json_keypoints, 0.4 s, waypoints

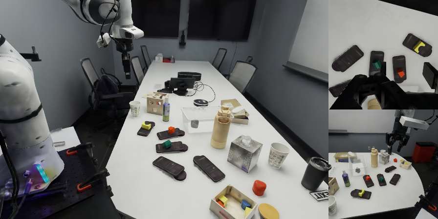R 402 153 443, 10 10 -99, 36 92 13, 59. Camera 83 -608 653, 52 74 -43, 83 -56 3
{"arm": {"points": [389.7, 140.9, 562.1, 387.5, 116.6, 438.1, 416.1, 189.8, 448.6]}}

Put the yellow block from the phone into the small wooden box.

{"arm": {"points": [479.6, 222.5, 429.2, 461.4, 196.9, 306.6, 512.9, 257.7, 312.4]}}
